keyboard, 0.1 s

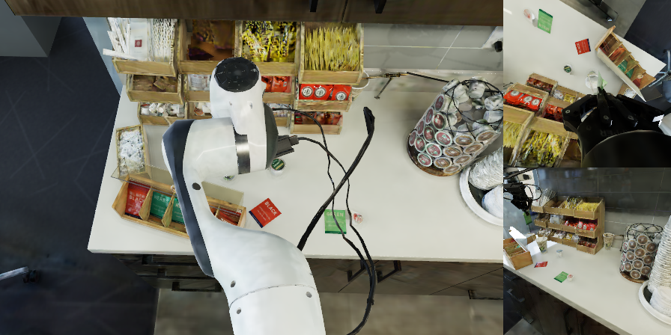R -36 793 451, -4 98 18, -93 3 -38, 3. Camera 1112, 1 89 45, 100 -1 0

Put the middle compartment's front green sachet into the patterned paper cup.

> f17 w13 q3 l1 x3
